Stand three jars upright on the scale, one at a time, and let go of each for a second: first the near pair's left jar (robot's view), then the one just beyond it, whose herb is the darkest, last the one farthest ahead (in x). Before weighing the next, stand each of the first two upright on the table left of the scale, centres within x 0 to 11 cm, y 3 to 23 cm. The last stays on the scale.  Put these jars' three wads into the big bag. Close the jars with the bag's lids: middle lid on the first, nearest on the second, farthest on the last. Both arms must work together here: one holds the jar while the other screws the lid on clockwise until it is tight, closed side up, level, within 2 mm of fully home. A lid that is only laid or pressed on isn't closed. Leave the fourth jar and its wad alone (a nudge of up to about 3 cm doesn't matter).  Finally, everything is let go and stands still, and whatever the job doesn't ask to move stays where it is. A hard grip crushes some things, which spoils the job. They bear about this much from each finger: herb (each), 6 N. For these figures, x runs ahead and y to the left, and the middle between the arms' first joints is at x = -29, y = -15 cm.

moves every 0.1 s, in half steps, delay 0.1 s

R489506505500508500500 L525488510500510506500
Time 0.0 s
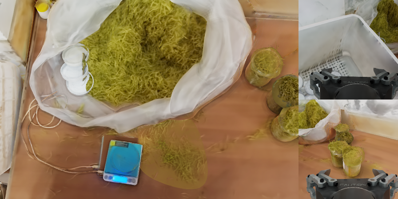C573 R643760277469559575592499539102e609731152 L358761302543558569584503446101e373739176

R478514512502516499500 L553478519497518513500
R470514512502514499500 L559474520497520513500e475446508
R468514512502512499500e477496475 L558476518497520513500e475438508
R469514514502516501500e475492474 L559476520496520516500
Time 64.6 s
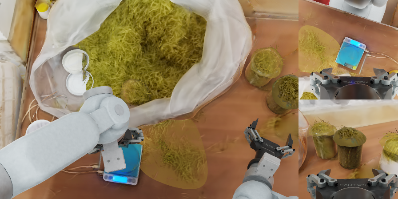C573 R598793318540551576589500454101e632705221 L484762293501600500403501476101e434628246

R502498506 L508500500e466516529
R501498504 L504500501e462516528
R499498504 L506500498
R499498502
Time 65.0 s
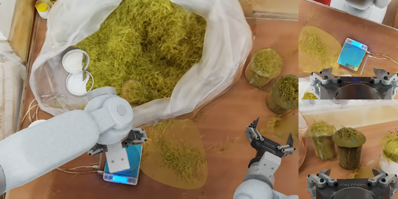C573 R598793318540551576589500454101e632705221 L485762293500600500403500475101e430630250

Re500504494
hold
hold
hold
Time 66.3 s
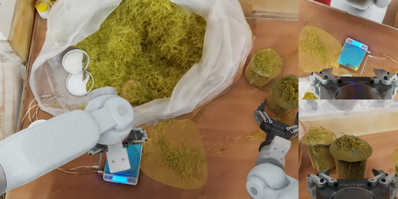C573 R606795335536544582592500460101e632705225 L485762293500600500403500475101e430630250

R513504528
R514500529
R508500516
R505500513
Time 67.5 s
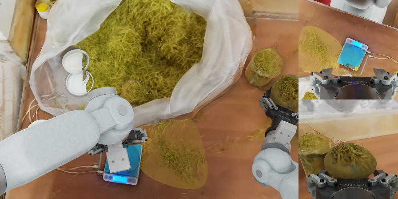C573 R611796344536544582592500460101e631705230 L485762293500600500403500475101e430630250

R499500502500500500492
R499502502500500500484
R500502500501500502484e502508493
R500502500501500502484e502508491
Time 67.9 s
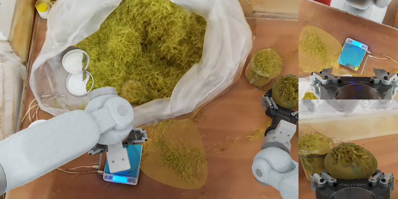C573 R611796345536544582592500460087e631705230 L485762293500600500403500475101e430630250

R502502499500500500484
R500502500500500500492
R500500500500500500492
R499500498500500500492
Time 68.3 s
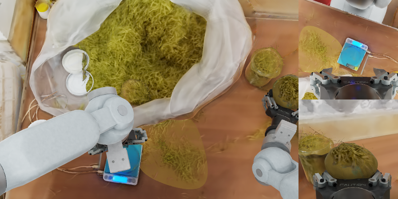C573 R611796345536544582592500460084e631706230 L485762293500600500403500475101e430630250

hold
hold
hold
R495486489
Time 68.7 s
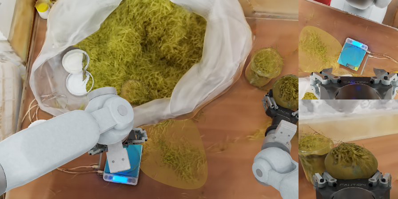C573 R611796345536544582592500460084e631706229 L485762293500600500403500475101e430630250

R490472478
R478460464500494500490
R469460452501490502490
R474470457502492501490
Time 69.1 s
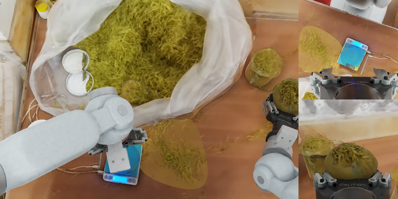C573 R609791339535544583592499462084e632706221 L485762293500600500403500475101e430630250

R465472460502488501490
R455472454501484502490
R466480465501488502490
R459482469502482501490
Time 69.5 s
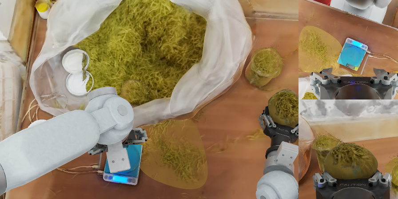C573 R603787329527545585595499470084e633708204 L485762293500600500403500475101e430630250

R445482465502476501490
R451486463501478502490
R444486469501476502490
R442486467502472501490
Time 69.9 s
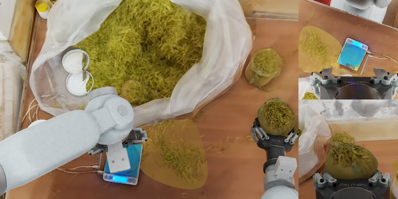C573 R593784322513545589599500486084e631711189 L485762293500600500403500475101e430630250

R447488472502476501490
R451492471500476500490
R440488468502470499490
R453490471502478499490
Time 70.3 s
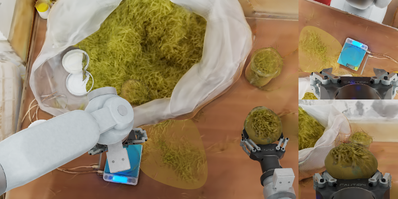C573 R582783316495544589600500506084e628713178 L485762293500600500403500475101e430630250

R452492473500478500490
R438490468501470502490
R452490475501476502490
R453492477502478499490
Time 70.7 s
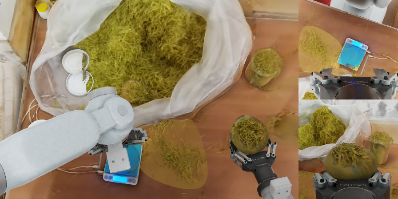C573 R571782309478545587597501524084e625712170 L485762293500600500403500475101e430630250

R438490475502472499490
R449492478500476500490
R450494482502476499490
R437494479502470499490
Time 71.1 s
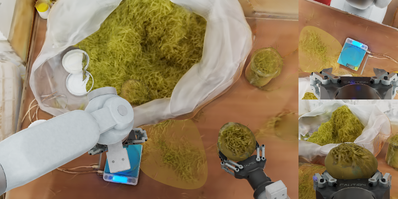C573 R560781304463545582591500541084e624711169 L485762293500600500403500475101e430630250

R448496484500476500490
R451496486502478499490
R438500483502472499490
R447498487501476502490
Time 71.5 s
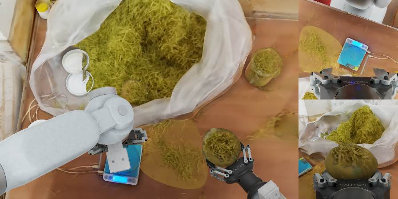C573 R548781300449544573582500557084e626710173 L485762293500600500403500475101e430630250

R448498489500476500490
R437498487502470499490
R446498491502474499490
R447500495502476499490
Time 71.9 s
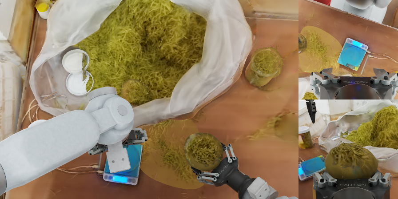C573 R536781297435545562569501572084e629710182 L485762293500600500403500475101e430630250

R436500494502472501490
R443500494502474501490
R445504496500476500490
R434504494500472500490
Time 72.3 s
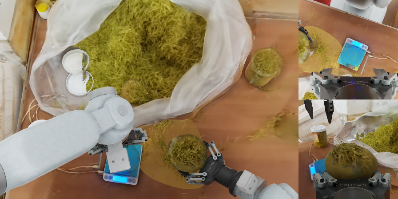C573 R524782295425544549555501583084e632709196 L485762293500600500403500475101e430630250

R441500497502474499490
R444502498502474499490
R435502496502472501490
R444500498502476501490
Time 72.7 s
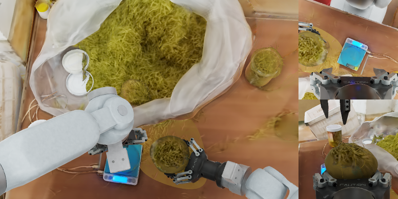C573 R511783293417544534538501592084e633708214 L485762293500600500403500475101e430630250

R444504498500476500490
R435504498500474500490
R439504497502476501490
R441508503502480501490
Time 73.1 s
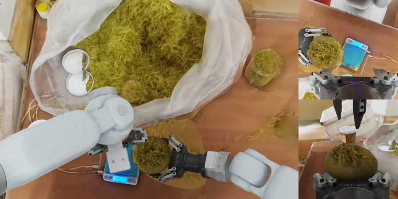C573 R498784292412544518521501598084e630707234 L485762293500600500403500475101e430630250

R437512506500482500490
R446508506502486499490
R456508507502492499490
R461508508
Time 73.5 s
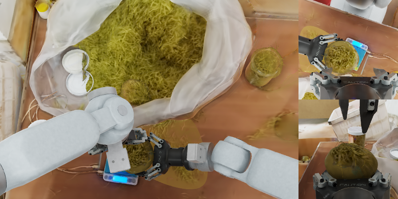C573 R487787292411544509510500600084e623708249 L485762293500600500403500475101e430630250

R467508507501496502490
R475508507
R479504507
R483500505500498500490
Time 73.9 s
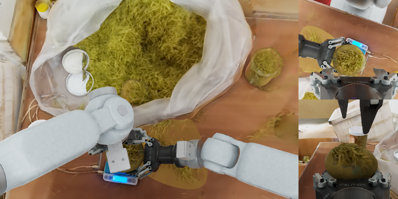C573 R481789293410544507508501600084e619710256 L485762293500600500403500475101e430630250

R490504503
R495508503
R495510503
R495508503
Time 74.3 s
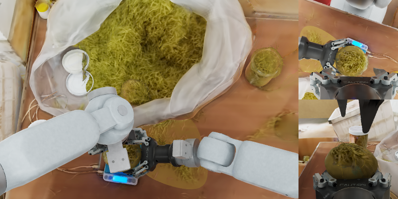C573 R479790293411544506507501600084e618710258 L485762293500600500403500475101e430630250

R497510503
R499508502
R501508502
R502508501
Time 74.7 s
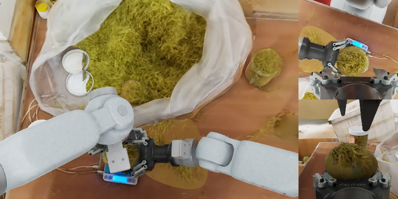C573 R478791293410543506507501600084e617711259 L485762293500600500403500475101e431630250

R502508501
R502508501
R502508501
R502508499
R502508501
R502508501
R502508499 L500528500
R502508499 L502552499
R502508501 L497544495e473530555
R502508501 L497534497e459536556
